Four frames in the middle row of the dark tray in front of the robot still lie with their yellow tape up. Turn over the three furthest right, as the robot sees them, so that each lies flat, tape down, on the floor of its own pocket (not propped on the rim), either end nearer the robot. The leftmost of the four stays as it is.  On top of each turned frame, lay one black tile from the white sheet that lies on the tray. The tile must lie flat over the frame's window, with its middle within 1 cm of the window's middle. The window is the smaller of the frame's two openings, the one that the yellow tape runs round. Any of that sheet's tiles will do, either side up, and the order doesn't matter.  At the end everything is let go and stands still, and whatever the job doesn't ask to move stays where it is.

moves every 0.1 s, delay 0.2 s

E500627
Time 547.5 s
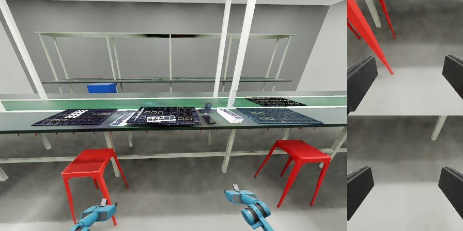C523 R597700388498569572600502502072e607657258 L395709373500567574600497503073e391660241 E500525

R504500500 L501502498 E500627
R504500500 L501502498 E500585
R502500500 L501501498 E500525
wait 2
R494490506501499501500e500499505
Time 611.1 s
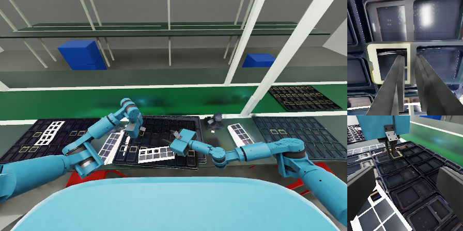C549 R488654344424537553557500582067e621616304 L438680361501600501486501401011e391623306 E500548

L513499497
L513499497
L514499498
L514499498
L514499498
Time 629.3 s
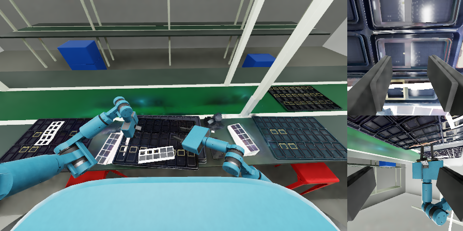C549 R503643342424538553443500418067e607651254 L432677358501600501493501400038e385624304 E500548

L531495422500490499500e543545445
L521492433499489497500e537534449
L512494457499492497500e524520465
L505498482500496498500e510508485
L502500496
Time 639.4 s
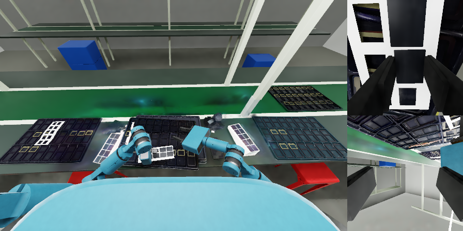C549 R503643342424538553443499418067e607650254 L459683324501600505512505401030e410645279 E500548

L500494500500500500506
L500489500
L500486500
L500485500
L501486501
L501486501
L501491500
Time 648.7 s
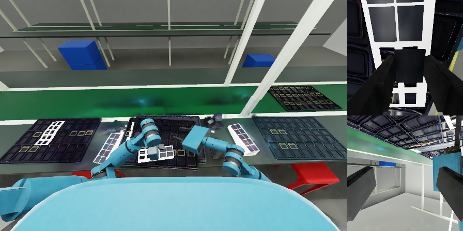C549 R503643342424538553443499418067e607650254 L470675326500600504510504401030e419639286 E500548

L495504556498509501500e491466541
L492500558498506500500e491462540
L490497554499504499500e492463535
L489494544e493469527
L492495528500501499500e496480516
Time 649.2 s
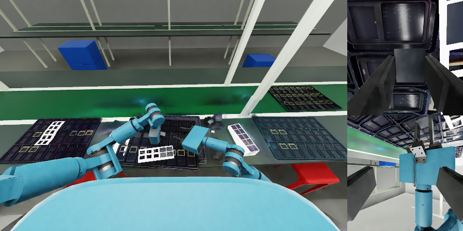C549 R503643342424538553443499418067e607650254 L470677352499600501493501400030e415623305 E500548

L497497512e499492506
L499499502
hold
hold
hold
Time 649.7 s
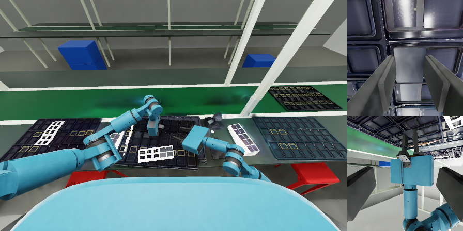C549 R503643342424538553443499418067e607650254 L467676363501600501492501400030e413616312 E500548

L499503500e500501499
L496510500e498504497
L495512500e497505497
L496506500e499502498
hold
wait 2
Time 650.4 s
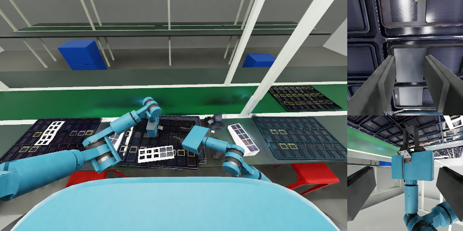C549 R503643342424538553443499418067e607650254 L466679363501600501492501400030e412617311 E500548

hold
L499504499
L498508499
L498509500
L498507500
L498505500
L499504500
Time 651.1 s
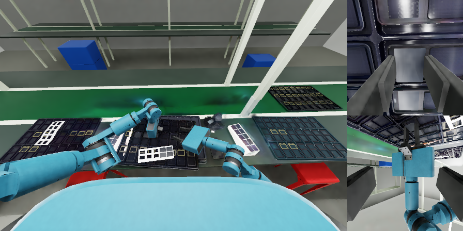C549 R503643342424538553443499418067e607650254 L465682362501600501492501400030e412618310 E500548

L499502500500499500514
L500500499500499500510
L500494500
L500488500
L500486500
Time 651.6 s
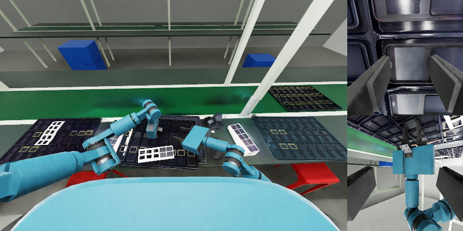C549 R503643342424538553443499418067e607650254 L465683362501600501492501400041e412619310 E500548

L500486500
L500486501
L500485501
L500491500
L501498500
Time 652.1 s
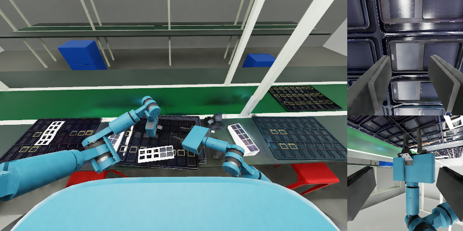C549 R503643342424538553443499418067e607650254 L464676362501600501492501400040e411617311 E500548

L500500500e498496503
Le498496503
hold
hold
hold
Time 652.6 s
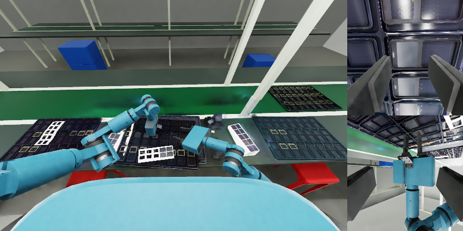C549 R503643342424538553443499418067e607650254 L464675362501600500492500400040e411616312 E500548

hold
L497495500500500500532
L495491501500500500532
L494489501500500500520
L493489501500500500505
L493489501
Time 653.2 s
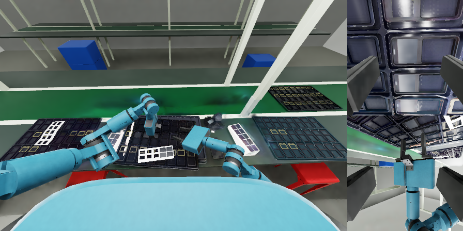C549 R503643342424538553443499418067e607650254 L463673362501600501492501400070e410616312 E500548

L493489501
L494489501
L494489501
L496494501
L499498500
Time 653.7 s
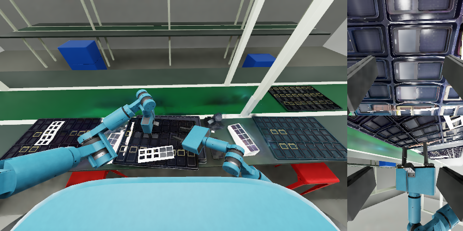C549 R503643342424538553443499418067e607650254 L460667362501600500492501400072e407614313 E500548

hold
hold
hold
hold
hold
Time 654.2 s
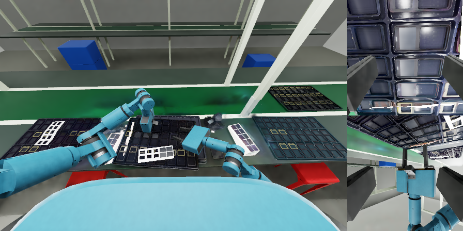C549 R503643342424538553443499418067e607650254 L459666363501600501492501400072e407614314 E500548

hold
hold
hold
hold
hold
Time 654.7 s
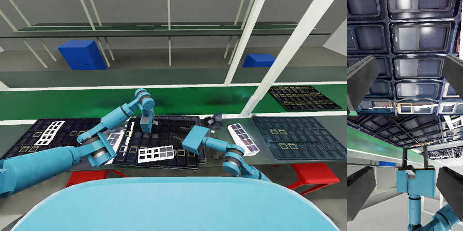C549 R503643342424538553443499418067e607650254 L459666362501600501492501400072e407614314 E500548

hold
hold
hold
hold
hold
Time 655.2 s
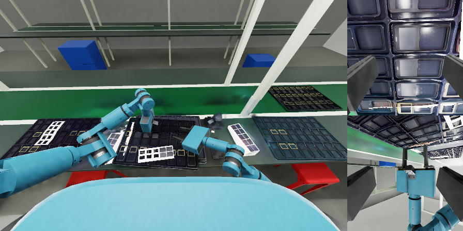C549 R503643342424538553443499418067e607650254 L459666362501600501492501400072e407614314 E500548

done
